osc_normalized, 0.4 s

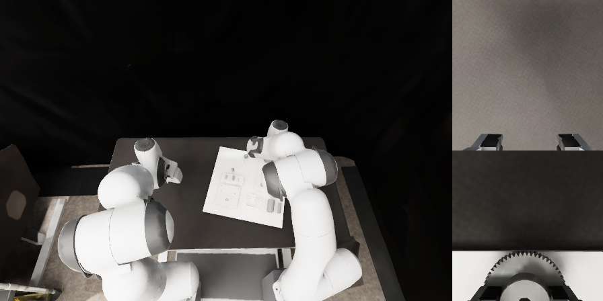R 612 -218 36, 1 1 -100, -24 -97 -1, 33. L 423 311 181, 0 0 -100, -24 -97 0, 39. Camera -81 49 1200, 54 -2 -84, -3 -100 1

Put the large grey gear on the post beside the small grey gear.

[-0.021, 0.358, 0.071, 0.001, -0.003, 0.002, 1.00, 0.000, 0.000, 0.000, 0.000, 0.000, 0.000, -0.02]
